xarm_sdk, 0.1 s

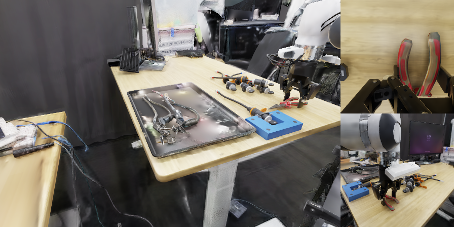R 391 -260 16, -1 -1 -100, -94 33 1, 57. Camera 206 534 346, 66 -58 -48, -67 -74 -3
arm.set_servo_cartesian([390.7, -259.7, 15.7, 179.6, -0.6, -109.4])
arm.set_gripper_position(550)

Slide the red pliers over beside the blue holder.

arm.set_servo_cartesian([395.9, -260.8, 15.6, 180.1, -0.2, -109.9])
arm.set_gripper_position(168)
